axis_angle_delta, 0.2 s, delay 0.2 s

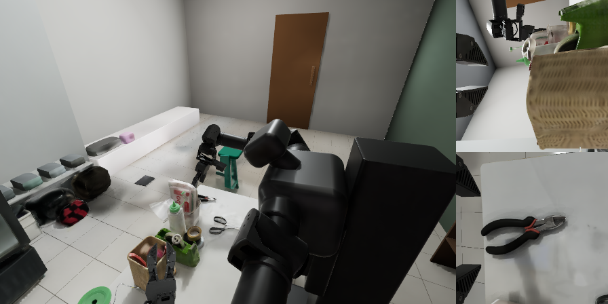R 528 -330 87, 28 8 -96, -3 100 7, 91. L 363 188 229, 59 -80 10, 79 59 13, 29. Camera -25 560 836, 33 -83 -45, -93 -37 0

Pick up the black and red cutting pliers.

right position: -5.4 0.4 1.3; rotation: -0.31 0.06 0.95 15.3; gripper: 9.0
left rotation: 0.66 0.73 -0.18 0.1; gripper: 3.0
